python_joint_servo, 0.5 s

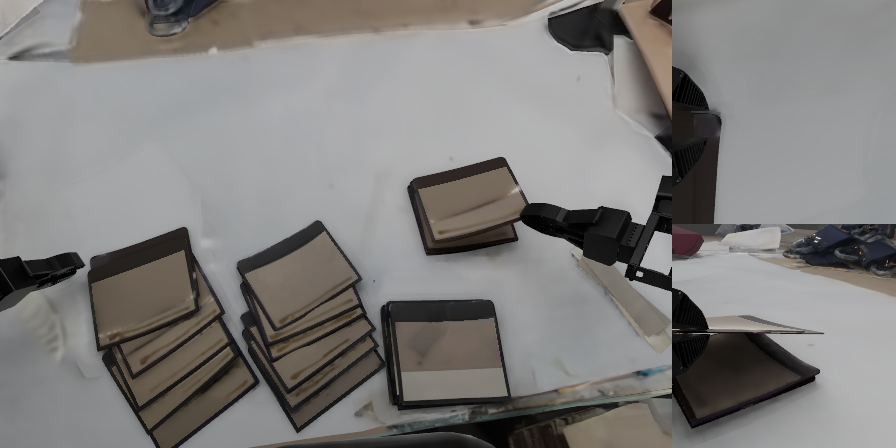R joints -51 -97 77 -100 -148 33 18, 432 -378 105, 65 63 -43, -23 -38 -90, 3. L joints -4 71 5 -87 119 60 22, 469 443 46, 53 -33 -78, 23 -83 51, 22. Camera 149 4 720, 45 -6 -89, -14 -99 0
right.servo_j([-0.897, -1.702, 1.342, -1.742, -2.590, 0.583, 0.320])
right.gripper.move(0.003)
left.servo_j([-0.067, 1.233, 0.089, -1.519, 2.084, 1.052, 0.386])
left.gripper.move(0.022)

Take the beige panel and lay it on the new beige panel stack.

right.servo_j([-0.875, -1.673, 1.370, -1.730, -2.560, 0.538, 0.348])
right.gripper.move(0.016)
